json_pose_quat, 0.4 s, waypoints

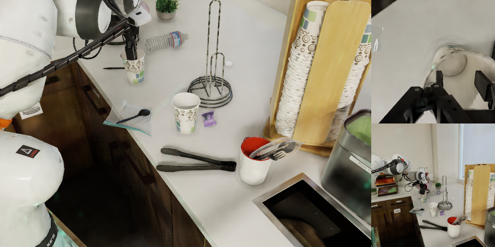R 646 395 88, 0 0 -100, 74 67 0, 47. Camera -74 -494 768, 56 50 -66, 66 -75 0
{"arm": {"position": [0.646, 0.395, 0.088], "rotation": [0.000, 0.407, 0.913, 0.001], "gripper": 0.047}}

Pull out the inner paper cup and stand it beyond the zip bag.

{"arm": {"position": [0.643, 0.394, 0.089], "rotation": [-0.001, 0.407, 0.913, -0.001]}}
